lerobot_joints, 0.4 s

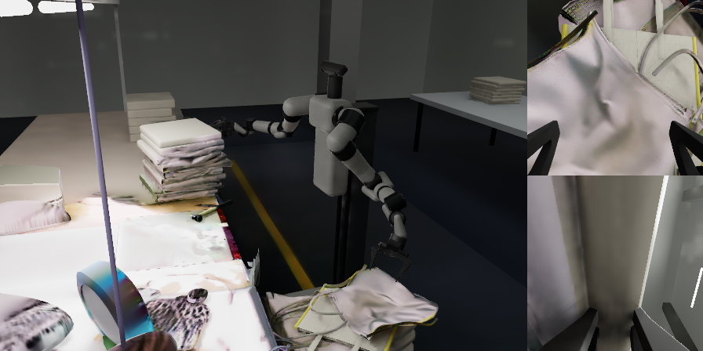R joints 10 51 53 -59 -49 -65 6, 360 -652 332, 100 0 0, 0 0 100, 22. L joints 45 6 80 -123 11 63 -54, 71 554 90, 55 24 -80, 64 -74 21, 89. Camera 938 1686 942, -33 -88 -34, -93 35 0
{"right_j1.pos": 9.7, "right_j2.pos": 51.4, "right_j3.pos": 52.8, "right_j4.pos": -59.1, "right_j5.pos": -49.3, "right_j6.pos": -64.7, "right_j7.pos": 6.1, "right_grip.pos": 25, "left_j1.pos": 45.0, "left_j2.pos": 6.2, "left_j3.pos": 80.4, "left_j4.pos": -122.8, "left_j5.pos": 11.3, "left_j6.pos": 63.1, "left_j7.pos": -54.1, "left_grip.pos": 99}

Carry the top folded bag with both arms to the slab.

{"right_j1.pos": 15.4, "right_j2.pos": 44.4, "right_j3.pos": 61.2, "right_j4.pos": -70.0, "right_j5.pos": -44.2, "right_j6.pos": -65.3, "right_j7.pos": -4.2, "right_grip.pos": 19, "left_j1.pos": 45.0, "left_j2.pos": 6.2, "left_j3.pos": 80.4, "left_j4.pos": -122.8, "left_j5.pos": 11.3, "left_j6.pos": 63.1, "left_j7.pos": -54.1, "left_grip.pos": 100}
